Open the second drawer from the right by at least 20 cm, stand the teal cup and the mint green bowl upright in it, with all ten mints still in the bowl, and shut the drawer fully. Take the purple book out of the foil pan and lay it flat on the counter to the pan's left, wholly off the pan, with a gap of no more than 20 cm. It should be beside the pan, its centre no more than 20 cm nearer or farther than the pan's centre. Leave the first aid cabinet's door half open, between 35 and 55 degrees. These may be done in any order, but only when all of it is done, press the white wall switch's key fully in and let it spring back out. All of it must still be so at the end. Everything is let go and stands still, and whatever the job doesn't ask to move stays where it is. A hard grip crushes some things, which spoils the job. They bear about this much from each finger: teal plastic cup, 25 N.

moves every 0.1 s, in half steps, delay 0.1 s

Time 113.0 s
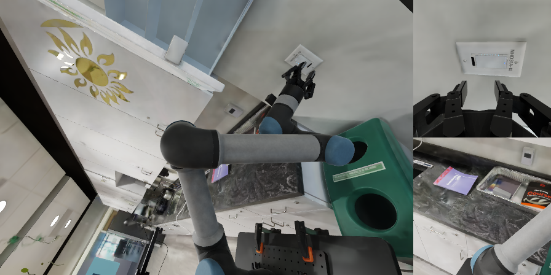C513 R533593419579521557517402513030

R509510522
R509510522
R509510522
R509510522
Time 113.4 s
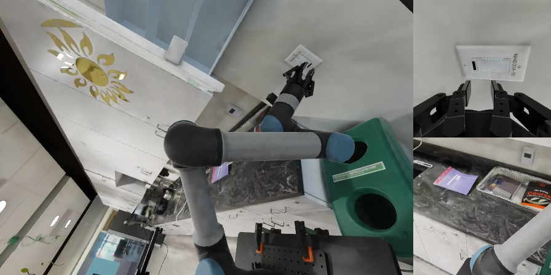C513 R534594422579521558517402512030

R506508519
R507508517
R505506516
R506506514
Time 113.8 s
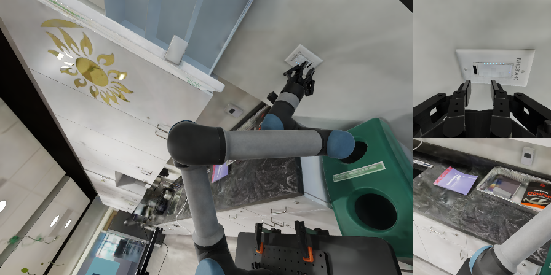C513 R535595424579521558517402512030

R506506514
R504506511
R504504511
R504502511
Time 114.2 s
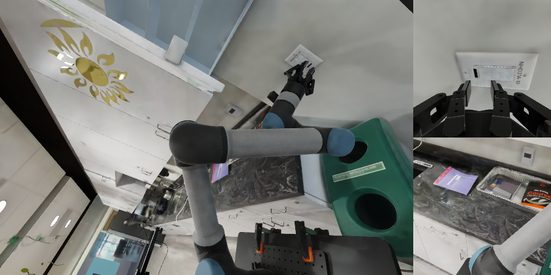C513 R535595426579521558517402512030

R504502511
R505502509
R505502509
R505500509
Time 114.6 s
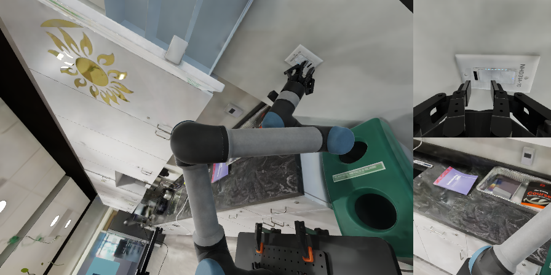C513 R536596427579521558517402512030

R505500509
R503500508
R504500506
R502500505
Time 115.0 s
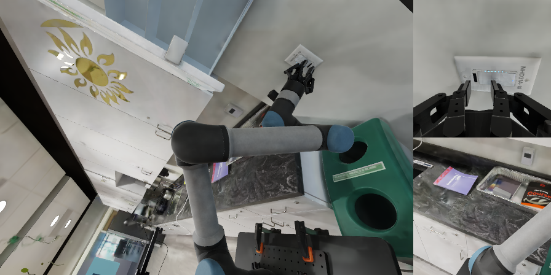C513 R536596428579521558517402512030

R504500506
R504500506
R504500506
R504500506
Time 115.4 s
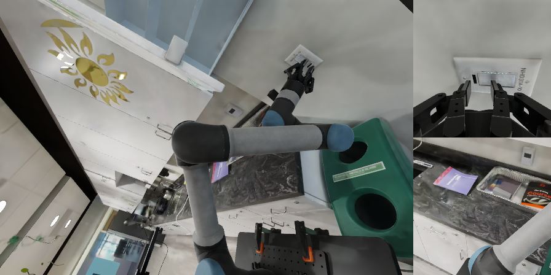C513 R537595429579521558517402512030

R504502506
R504502506
R502504505
R500504504
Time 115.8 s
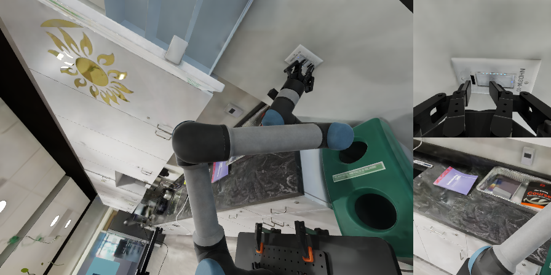C513 R537595429579520557517402512030

R498504504
R498502504
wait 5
R491490487
R483480471
R468462447500498500540
R459442424498500499540
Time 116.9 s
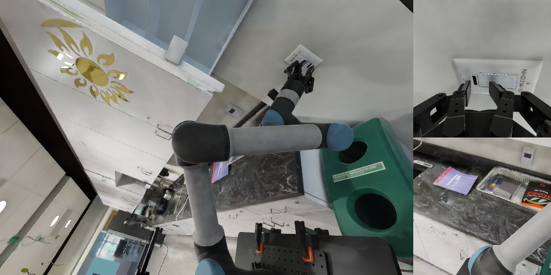C513 R536595428579521558518402512030

R454432413499500497540
R450426406499500497540
R462440428501500498540
R474456449501500498530
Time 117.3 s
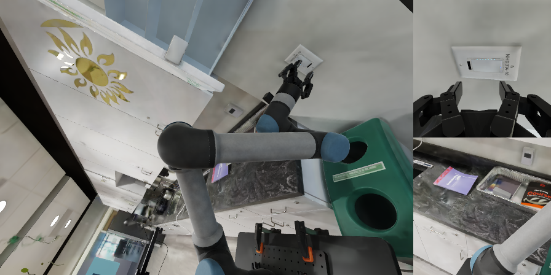C513 R531589418579522558518402513069

R486470471501500498516
R493480483501500498515
R496484489501500498509
R499486493
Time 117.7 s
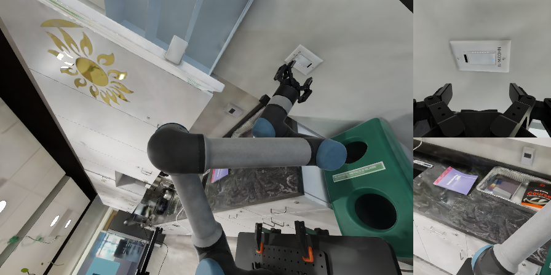C513 R529586415579522558518402512085

R499488493
R500492496
R501494498
hold
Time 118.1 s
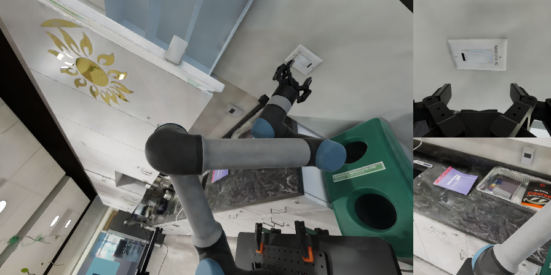C513 R529585414579521558517402512085

hold
hold
hold
hold
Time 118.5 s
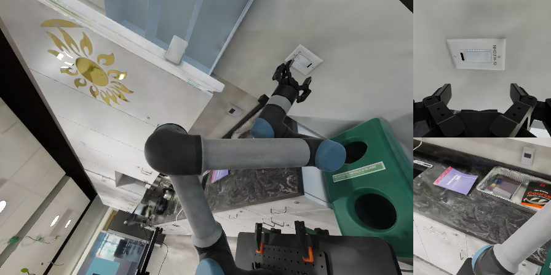C513 R529584414579521558517402512085

hold
hold
hold
hold
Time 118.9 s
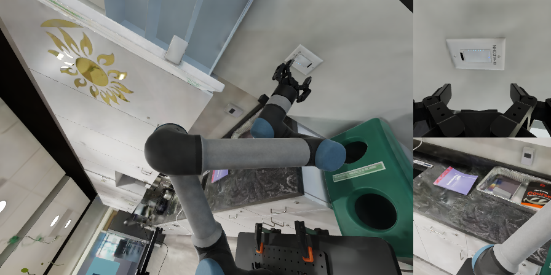C513 R529584414579521558517402512085

R499504502
R500504500
R500504500
hold
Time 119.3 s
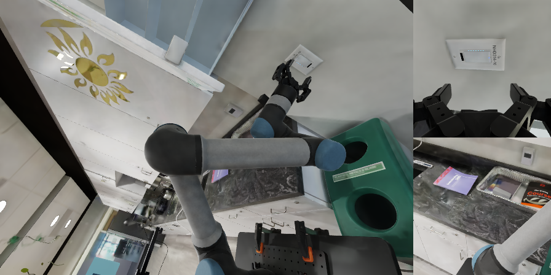C513 R529585414579521558517402512085

hold
hold
hold
hold
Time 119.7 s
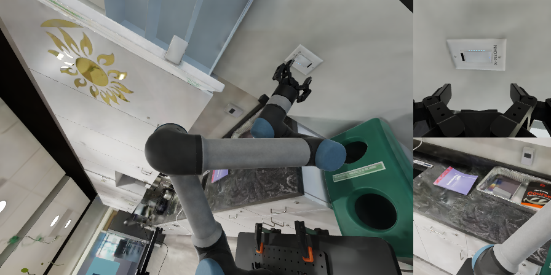C513 R529585414579521558517402512085

done
